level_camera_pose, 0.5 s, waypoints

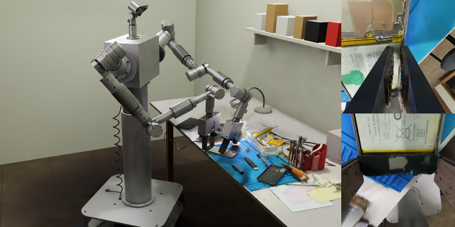R 193 817 1769, -1 100 -1, -56 -1 -83, 70. L 255 814 1699, -38 92 -11, -47 -30 -83, 6. Base. Camera 839, 0 34 94, 100 0 0
R548704692499600499444499417070 L564704675462592489453470417006 B500500500

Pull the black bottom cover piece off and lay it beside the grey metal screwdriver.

R548697692499600499444499417068 L564704675462592489453471417005
